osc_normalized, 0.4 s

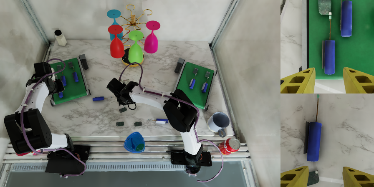R 287 36 60, 40 5 -91, 24 -97 5, 41. L 305 416 110, 44 20 -88, 41 -91 0, 34. Camera -175 -30 946, 49 0 -87, 4 -100 3

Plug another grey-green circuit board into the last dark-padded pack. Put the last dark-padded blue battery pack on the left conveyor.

[-0.149, -0.095, -0.009, 0.129, -0.084, 0.447, 0.10, -0.007, -0.132, -0.002, -0.001, -0.001, -0.022, 0.14]
